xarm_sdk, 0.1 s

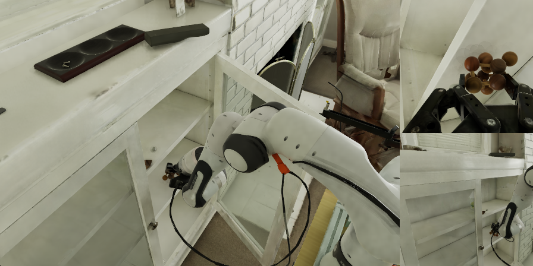R 709 -166 60, 55 -18 -82, 75 54 38, 57. Camera 144 496 1088, 41 -62 -67, -83 -55 0
arm.set_servo_cartesian([708.7, -166.2, 60.3, 154.9, 25.6, 114.2])
arm.set_gripper_position(584)

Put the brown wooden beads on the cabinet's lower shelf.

arm.set_servo_cartesian([717.9, -173.9, 51.8, 153.6, 27.3, 113.2])
arm.set_gripper_position(178)
